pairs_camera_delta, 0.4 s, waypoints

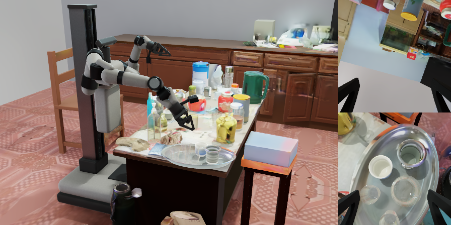R 97 57 1593, 61 70 38, 18 34 -92, 85. L -10 -362 2104, 88 44 -17, 20 -2 98, 89. Camera 786, 0 -94 -34

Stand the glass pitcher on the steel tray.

R: position x=-7 y=-4 z=-3 rotation rx=-0.5 ry=+0.4 rz=+0.4 grip=+5 | L: grip=-1
